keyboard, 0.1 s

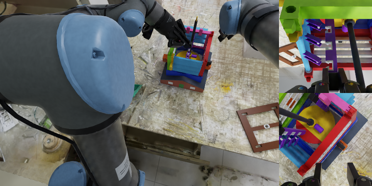R 250 581 466, -28 95 11, 90 23 37, 33. L 115 626 482, 67 71 -21, 30 0 95, 14. Camera 885, -12 91 40, 99 13 0

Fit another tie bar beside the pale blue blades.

R> x1 L> f1 x14
